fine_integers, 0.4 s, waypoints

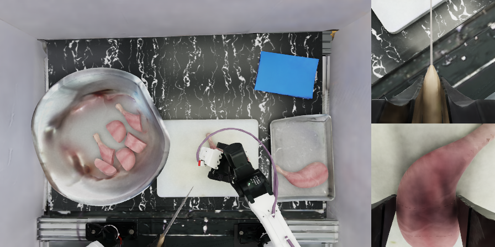R 294 -144 32, 8 36 -93, 95 -30 -3, 78. L 26 92 105, 65 -42 -64, -54 -84 0, 20. Camera 455 0 852, -2 1 -100, 0 -100 -1
29365,-14410,3197,-23201,-16820,-4122,7803,2609,9171,10510,25372,-7482,11980,1997

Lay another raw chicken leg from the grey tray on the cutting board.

29530,-15237,3236,-23693,-16869,-3912,8820,2618,9188,10488,25396,-7473,11982,0
